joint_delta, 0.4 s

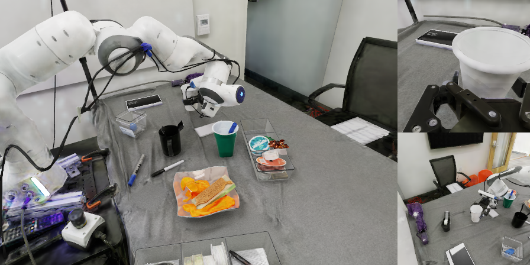R joints -4 66 10 -69 57 100 47, 648 268 83, -26 90 -34, 96 27 -4, 77. Camera 242 -737 606, 33 76 -56, 90 -44 -6

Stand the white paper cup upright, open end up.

R494502504500503502504501
